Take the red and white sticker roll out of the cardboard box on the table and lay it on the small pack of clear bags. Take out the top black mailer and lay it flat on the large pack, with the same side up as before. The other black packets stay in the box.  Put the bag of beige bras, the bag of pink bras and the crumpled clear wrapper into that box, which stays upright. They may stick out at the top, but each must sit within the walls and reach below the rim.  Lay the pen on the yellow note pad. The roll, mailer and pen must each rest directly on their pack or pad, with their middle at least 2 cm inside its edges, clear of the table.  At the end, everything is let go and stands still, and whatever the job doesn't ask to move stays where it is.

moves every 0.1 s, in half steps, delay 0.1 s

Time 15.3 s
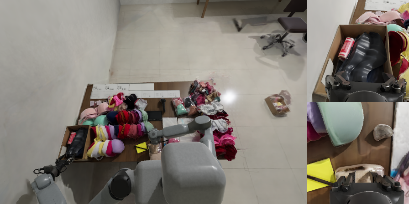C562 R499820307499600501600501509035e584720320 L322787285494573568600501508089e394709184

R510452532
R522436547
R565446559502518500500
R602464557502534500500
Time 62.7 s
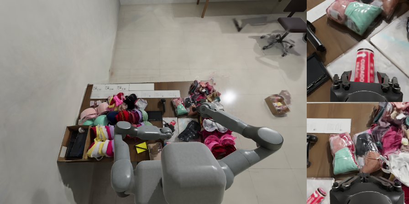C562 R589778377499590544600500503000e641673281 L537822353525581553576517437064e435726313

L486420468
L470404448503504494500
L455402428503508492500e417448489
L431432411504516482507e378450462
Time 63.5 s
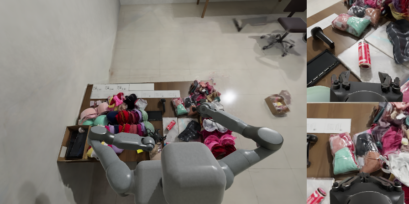C562 R589778377499590544600500503000e641673281 L512799326550569553566509426075e395710292

L401488393505520476506e379444327
L400494395505520476510e400442316
L401502393505520474507
L416512403494512471508
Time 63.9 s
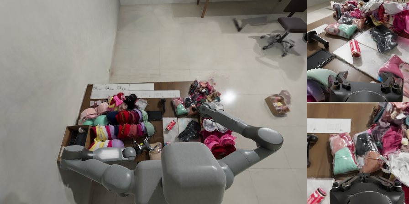C562 R589778377499590544600500503000e641673281 L494795305571553546554502416085e375699262

L424522416481502471500
L446520433468492470500
L455524440455486470500
L466520447453484470500
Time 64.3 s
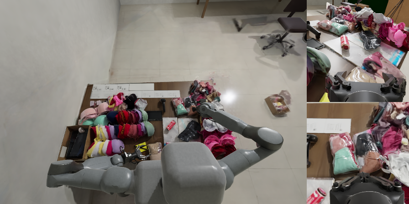C562 R588778377499590544600500503000e641673281 L483798290581544538553471420089e371693247

L469524446451484470500
L473526444452484468500
L477530445451486470500
L479532441451486470500e506536519
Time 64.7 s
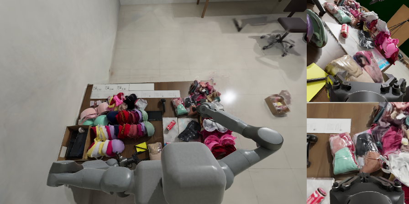C562 R589778377499590544600500503000e641673281 L479801280587536533549433444089e372696249

L481532443454486468500e510544519
L485534446452486468500
L486536450451486470500
L490536454451486470500
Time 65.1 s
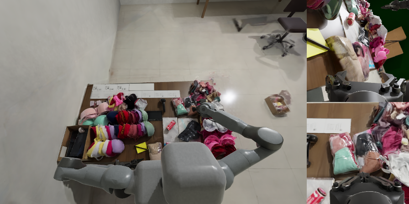C562 R588778377499590544600500503000e641673281 L476806270591525533533409476089e374706254

L491538457453488470500
L497546461465490471500
L500554468477492473500
L509562475491496479500e548602490
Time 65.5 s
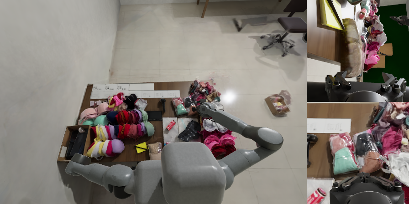C562 R589778377499590544600500503000e641673281 L477814263593512535512401503089e381722258

L512568485502496482500e554602475
L510554497506494487500
L508544499503498492500
L502524502
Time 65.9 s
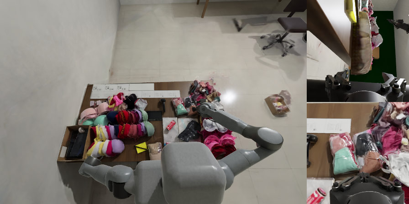C562 R589778377499590544600500503000e641673281 L479824262593501537501400501089e389737256

L500510502e502506488
Le496498487
hold
hold
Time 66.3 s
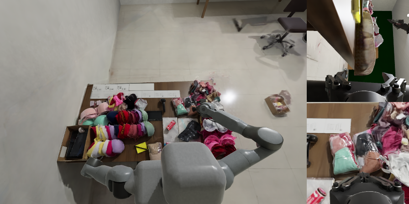C562 R589778377499590544600500503000e641673281 L480825262593501537500400501089e391740255

hold
hold
hold
hold
hold
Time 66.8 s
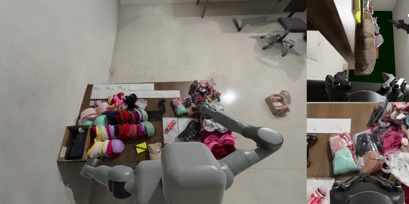C562 R589778377499590544600500503000e641673281 L479825262593501537501400501089e391740255

L516500504
L529500510
L558496519
L577494528e511514495
L579492528e511516491
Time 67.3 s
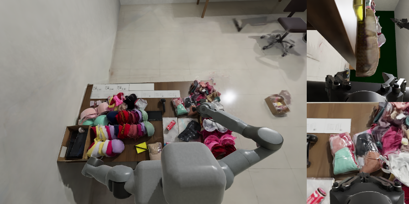C562 R588778377499590544600500503000e641673281 L489826264593502536502400501089e392741255

L569492527
L554494517
L541492513
L519496510502498500460
